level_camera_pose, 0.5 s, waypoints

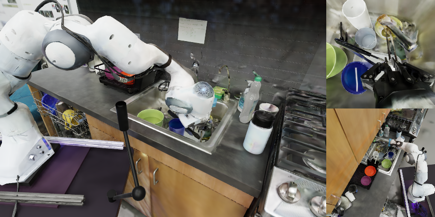R 174 570 694, 10 88 47, 94 7 -33, 21. Camera 644, 1 54 84, 100 -1 0
R543643423510588547594507467021

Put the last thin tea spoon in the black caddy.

R544643424511588547594507466018
